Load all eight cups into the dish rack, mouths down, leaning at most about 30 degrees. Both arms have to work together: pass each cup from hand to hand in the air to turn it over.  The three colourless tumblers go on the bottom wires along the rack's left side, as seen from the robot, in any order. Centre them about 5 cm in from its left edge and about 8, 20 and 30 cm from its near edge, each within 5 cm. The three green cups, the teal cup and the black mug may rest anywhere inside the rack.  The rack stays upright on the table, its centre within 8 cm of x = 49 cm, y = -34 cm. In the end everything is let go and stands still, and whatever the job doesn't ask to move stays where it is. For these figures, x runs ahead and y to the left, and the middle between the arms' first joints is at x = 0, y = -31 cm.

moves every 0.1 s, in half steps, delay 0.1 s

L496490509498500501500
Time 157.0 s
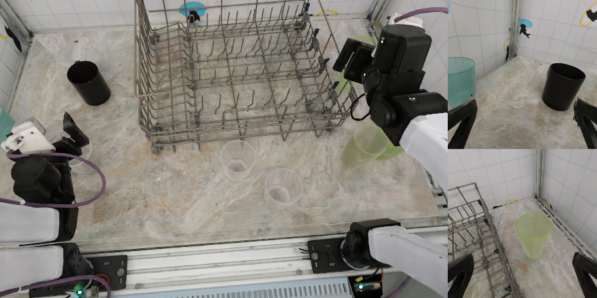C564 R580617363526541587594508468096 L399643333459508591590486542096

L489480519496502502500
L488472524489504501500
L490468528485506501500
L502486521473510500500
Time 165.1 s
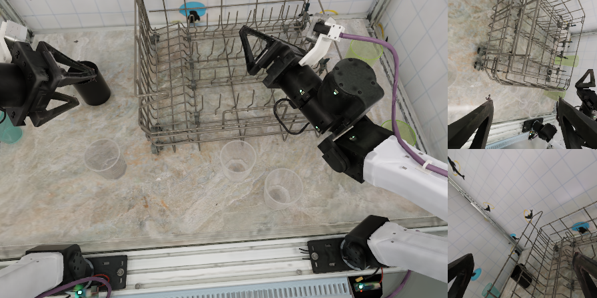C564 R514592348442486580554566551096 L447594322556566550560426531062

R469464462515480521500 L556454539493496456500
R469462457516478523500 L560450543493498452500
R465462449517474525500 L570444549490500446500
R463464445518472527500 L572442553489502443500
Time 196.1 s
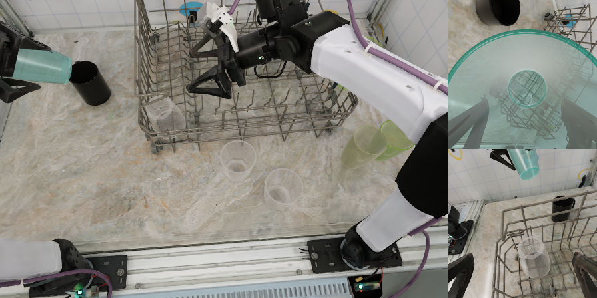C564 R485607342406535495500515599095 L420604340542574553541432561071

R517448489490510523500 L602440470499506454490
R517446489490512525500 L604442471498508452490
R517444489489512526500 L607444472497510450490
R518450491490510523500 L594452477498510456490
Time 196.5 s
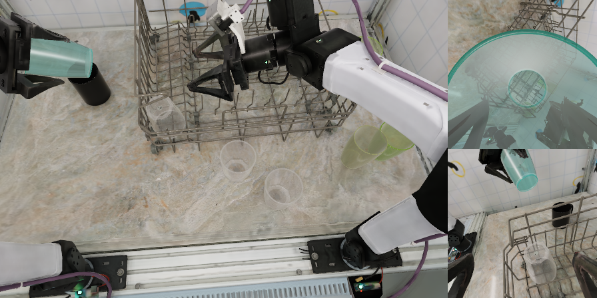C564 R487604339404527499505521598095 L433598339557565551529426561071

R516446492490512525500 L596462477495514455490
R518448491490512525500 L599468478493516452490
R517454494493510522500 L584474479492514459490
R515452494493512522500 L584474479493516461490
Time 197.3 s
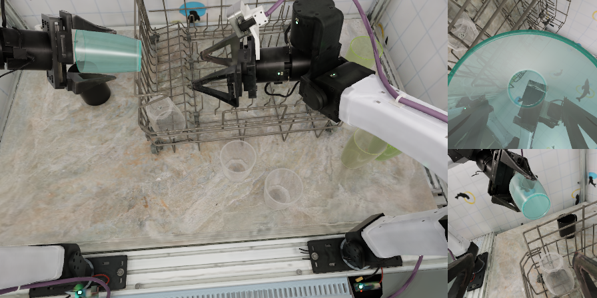C564 R490598334401511504508532594095 L455596339579547539513424564071

R510468502497512515500 L553474477498514474490
R510468502497510513500 L548476475497514477490
R508472503499508512500 L536480475497512481490
R505474502500508509500 L532482475496510484490
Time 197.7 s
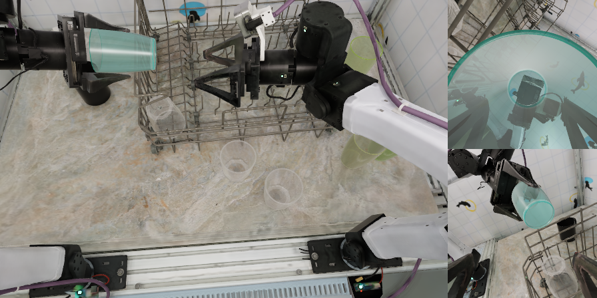C564 R491596334401507507509534593095 L460595339584540536509424564071

R504478500500508509500 L532486475496510484490
R504478500500508509500 L534488474494512485490
R504478498500506509500 L534488474496512484490
R504478498500506509500 L532486475497512486490
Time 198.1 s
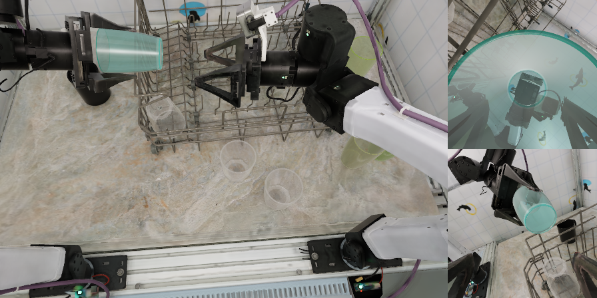C564 R491595333401505509510535593095 L463595339586538534508424565071

R504480498500506509500 L527488475495510487490
R504480500501506506500 L521486476496510488490
R504480503501506506500 L517488476497508490490
R504480503503504505500 L514492475496508493490
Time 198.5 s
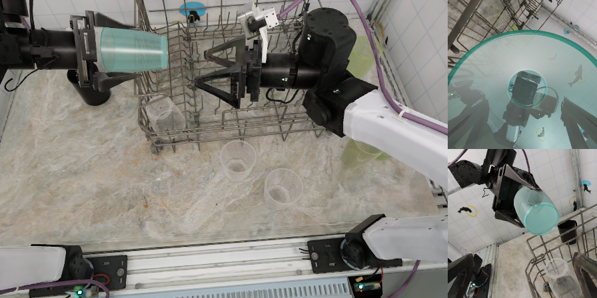C564 R491595333401504510511536593095 L464594339588536532507424564071

R504480503503504505500 L514492475496508493490
R503482501 L514494475496508493490
R503488501 L513494477496506493490
R501494502 L509492482497504495490
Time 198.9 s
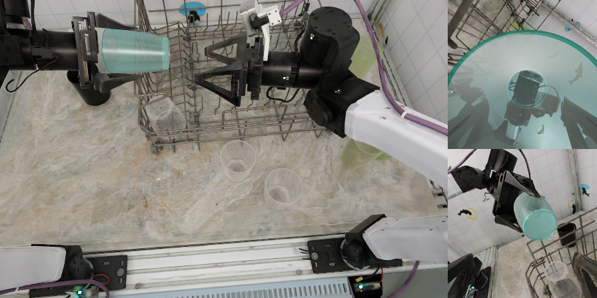C564 R491593333401502511511536593095 L465594338589535530507425565071

L503490489
L500492496
hold
hold
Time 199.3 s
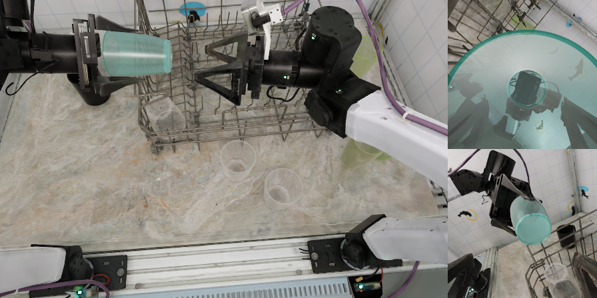C564 R492593333401501512511535593095 L466593336590533529507425566071

hold
R475506508500498500500
R452510516500494500500
R430512525501492502500
R422514536501492502500
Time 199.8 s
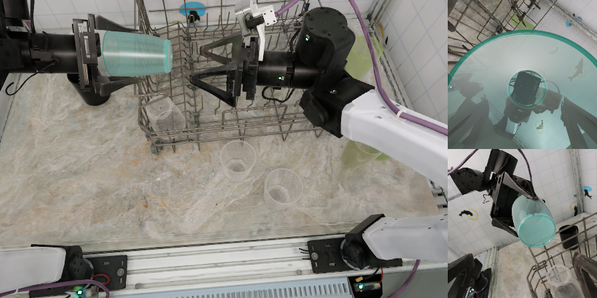C564 R486594333400502508508536593095 L466593336590533529507425566071

R416508534504494503500
R414500530505496504500
R429496523505498504500
R447498518
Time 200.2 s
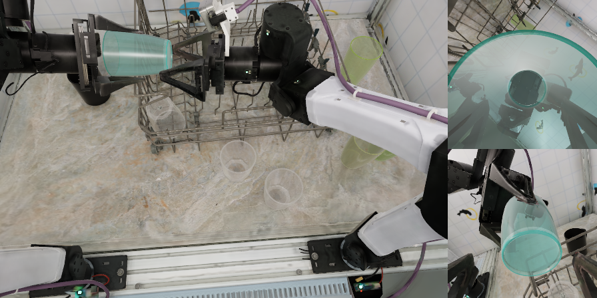C564 R473596336400501504504535594095 L466593336590533529507425566071

R464500518
R472500516
R479502515500502500460
R482506514499500498460
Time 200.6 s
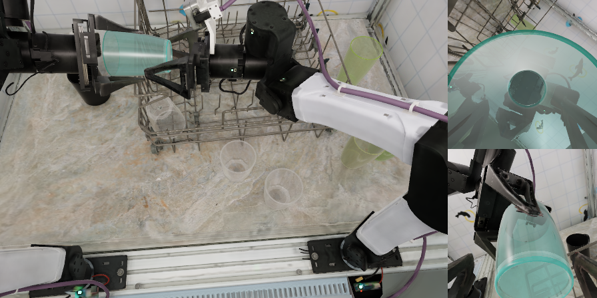C564 R470595337400500505505534594077 L466593336590533529507425566071

R487506514499500498462
R486504503499496498475 L499504503
R486504503499494498476 L499504503
R486504503499494498476 L499504503
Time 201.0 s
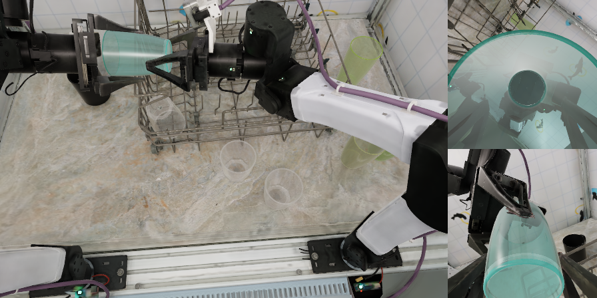C564 R470595339400500507507534594064 L466593336590532529506425566071

R489504501 L501504502501498502526
R493506499 L504504500501500502526
R495506498 L506504499499500503519
R497506499 L502506499
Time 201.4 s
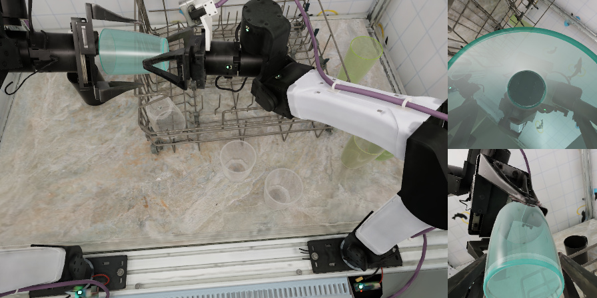C564 R468595339400500506505534594063 L466593336590532529506424564095

R500506500 L500504500
R500504500
R509502500 L486498494
R520502499 L471492488
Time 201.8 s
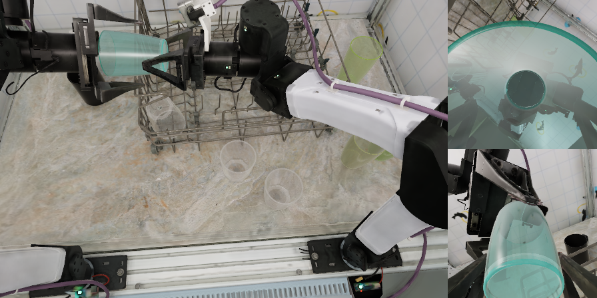C564 R468595339400500506505535594063 L466593337590533530507424565095

R533502499 L447482480
R548502498 L427468472
R564506501498506496490 L430472473505506502500
R572500501496510493490 L442492474503510505500
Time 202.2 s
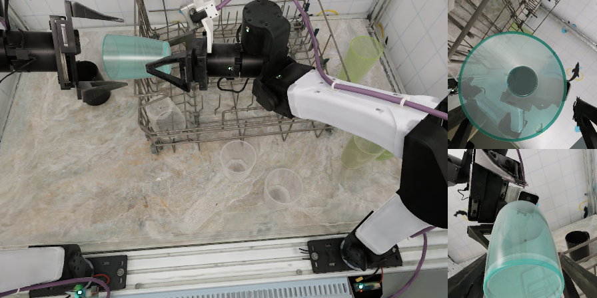C564 R471599340400503505506537593063 L456589335587535535506423563095

R576492499495514489490 L454518481499514512500
R577496501492518484490 L456526489502514517500
R577512505488522477490 L457534495506514524500
R578530512483526471490 L455544500508512529500
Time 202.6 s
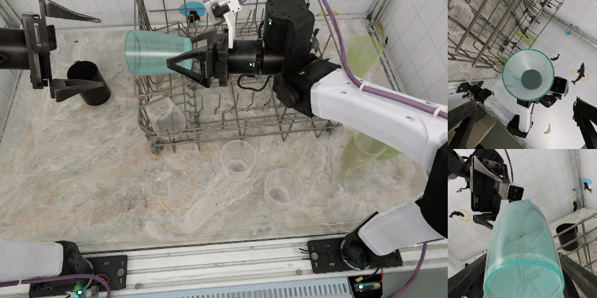C564 R480596341401507510512539591063 L449591335585541532514422561095

R580540515478530466490 L452552507509512536500
R584540520479534464490 L448560513510512542500
R587530521480536461490 L446564521512514545500
R589520520483536462490 L445568524511516548500
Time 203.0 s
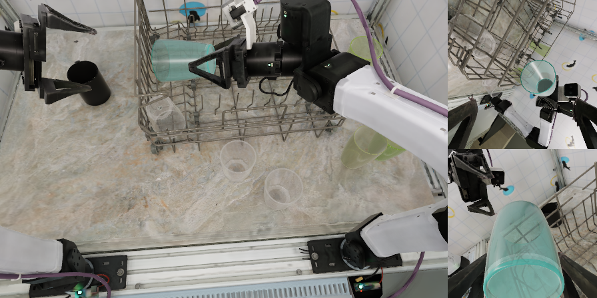C564 R491603343406528521532548582063 L442599338577555532534422553095

R593514515484536461490 L443570529511516548500
R598520511481536458490 L441572530512516550500
R600522507480534456490 L440572536513516552500
R601524504480534456490 L438570541514516554500
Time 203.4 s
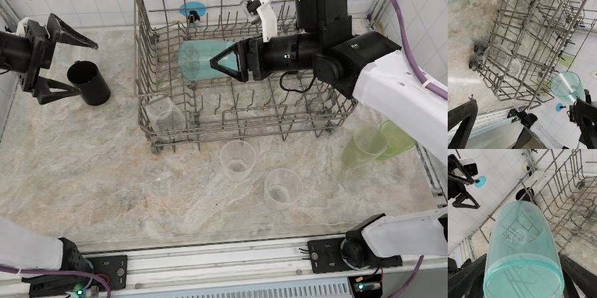C564 R502605347417547531554548569063 L435609341564570531555430546095

R604526501479534455490 L437572548515518555500
R605530498476534454490 L437574553515518555500
R606530497476532454490 L440574553515520555500
R606536497474532453490 L444576553513520556500
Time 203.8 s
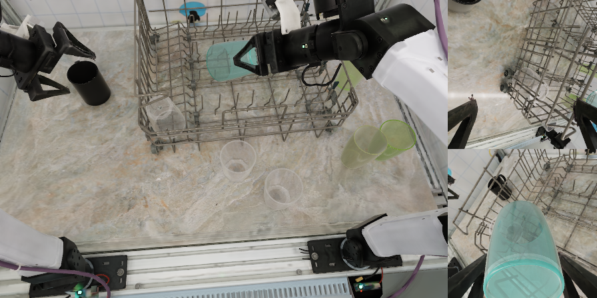C564 R515606348433564538572542555063 L426618348546582533574444537095

R606546497470532450490 L444578553510520555500
R605550493470532450490 L444578553510518554500
R606546488470530450490 L444574553510518554500
R607540485470530450490 L444572553510518554500
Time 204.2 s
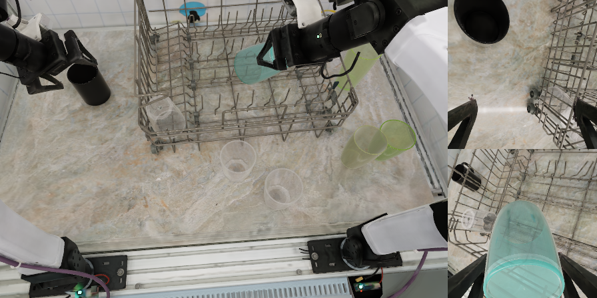C564 R527609349453580537586532539063 L420627354527589536588462527095

R604534485471528452490 L448564552509518552500
R596532482473526456490 L453558549506516546500
R581530479475522465490 L461548538503512537500
R571526477477518469490 L465542533503510532500
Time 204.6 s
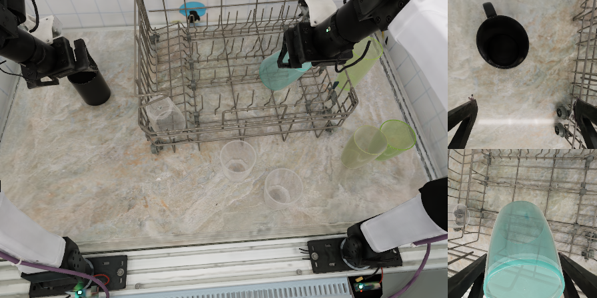C564 R536611349470590533594521528063 L415633360513591538596478520095

R563522479482516473490 L469540527500508527500
R558518481483516475490 L474538524501508524500
R553518482485516479490 L477538521499508521500
R545514483486514482490 L483534515498506517500
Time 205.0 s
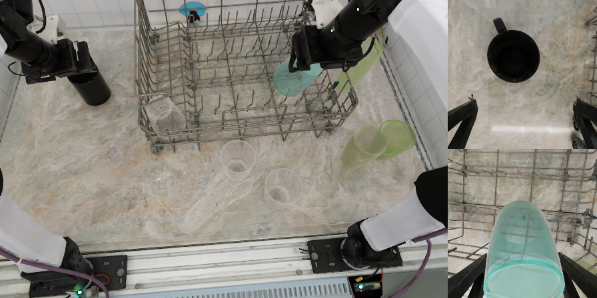C564 R543613348481594528597513521063 L412636363503591541598490516095

R543514483487512484490 L483530515497506515500
R543512483487512484490 L485532514497506515500
R545512482486514482490 L485534514497506515500
R545512482486514482490 L485534514496506513500
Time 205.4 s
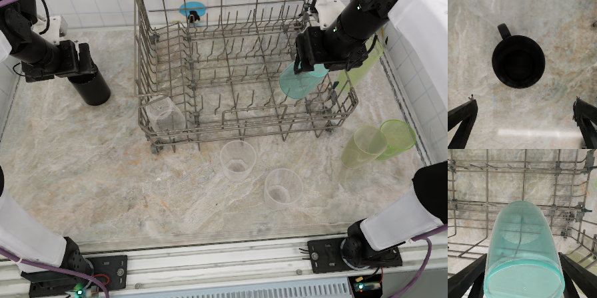C564 R545613347486596525598509519063 L411636365499591542599495514095

R538512483488512486490 L488532511495504512500
R534512483491510487490 L488530508496504509500
R530510484492508488490 L492526506495504507500
R527510486493508490490 L492526506494504505500
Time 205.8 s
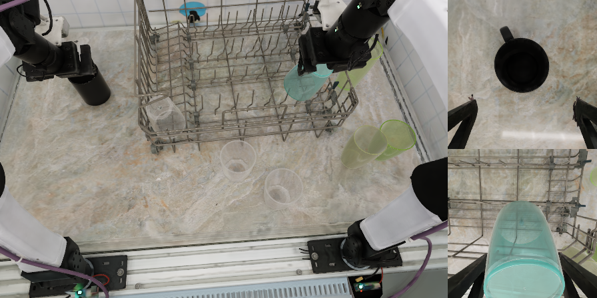C564 R547614347489596524598507517063 L410637365497590543599497514095

R526510485493506490490 L494524505494502505500
R527508486493506490490 L494524505494502505500
R522508486494506492490 L494518505496502505500
R517506489495504494490 L496508505
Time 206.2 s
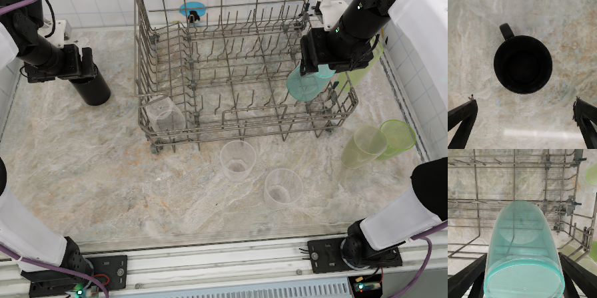C564 R549614346492597523599505515063 L409641366496591540599499513095

R508506494
R504504495 L498496501
R501504497
hold
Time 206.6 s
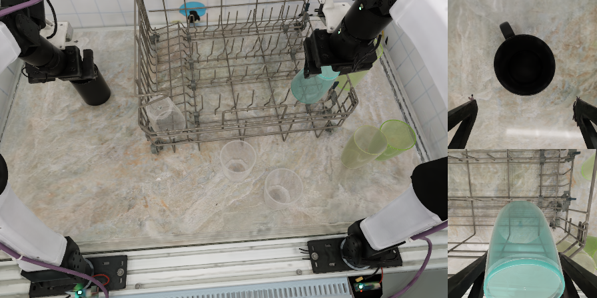C564 R550614346494597522599503514063 L409641366495591540599500512095

hold
hold
hold
hold
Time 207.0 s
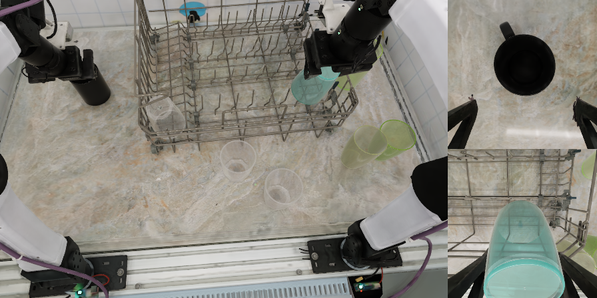C564 R550615345494598521599503514063 L409641366495591540599500512095

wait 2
R498524501498502496490 L498522510
R497550499495504491490 L498548517
R496572502490504489490 L496570527
R493572513493502490490 L496590527
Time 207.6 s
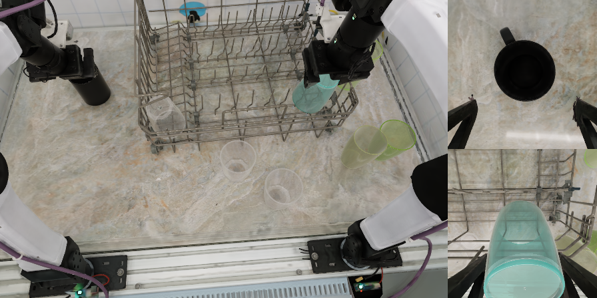C564 R551621343498599515599501511063 L409642368495591542599500512095

R488574524493500495490 L495582534
R486584530490498494490 L494564541
R485564528494498496490 L496540531
R486560525495498496490 L495524534
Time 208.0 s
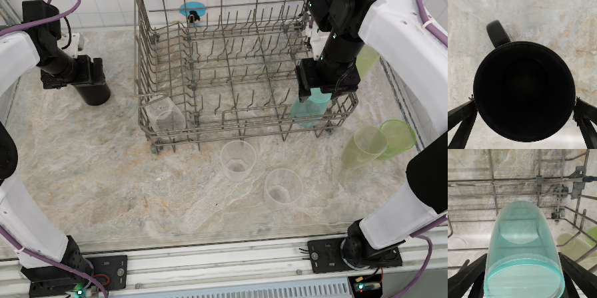C564 R551635344503600505599497510063 L408656373495592538599500512095

R485558523496498497490 L495510539
R487562518496498497490 L495508534
R486564516494498496490 L498514521
R487548514 L498514510
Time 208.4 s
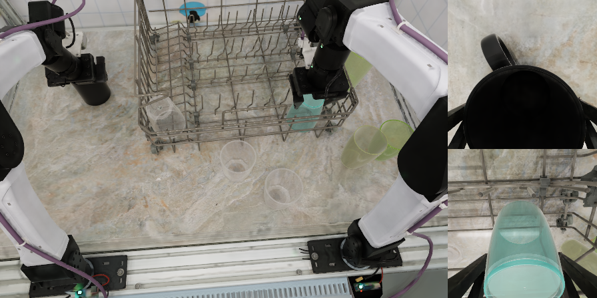C564 R551643345504600501599496510063 L408658377495591540599500512095

R488532515 L499510507
R488520511503496501517 L498506505501500497463
R489512510503496501517 L498506505499500498463
R490510507502496499514 L500506504499500498479
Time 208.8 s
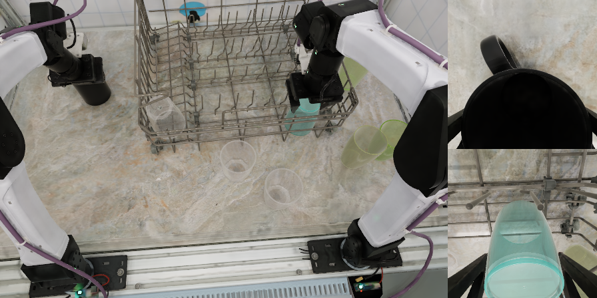C564 R550646347504600502599496510078 L407658377494591541599501512081

R491508505 L500506504499500498478
R490508503 L501506502499500498478
R490508503 L501506502
R493492499 L500486496
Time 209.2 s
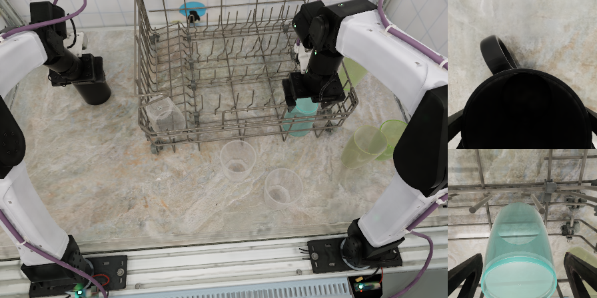C564 R550647347504600502599496511079 L407658378494591541599501512081

R498476496496498497500 L500464491
R500446496 L502436486
R500420496 L505410484
R496412500503500505517 L509384482506498495490
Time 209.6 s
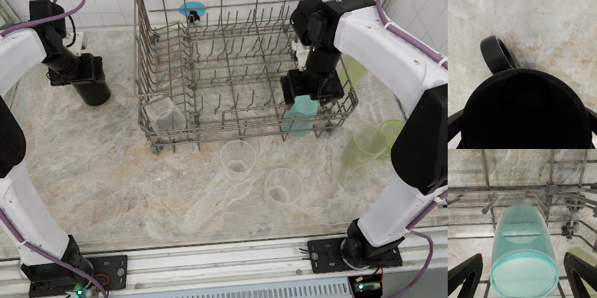C564 R549641349503600504599496511079 L408656376495593537599501512081

R491420500505498509517 L515368477508496489490
R481432498509496518509 L522356464510494479490
R472434499515494524500 L533340454512492471490
R475448495512496523500 L526360459514492475490
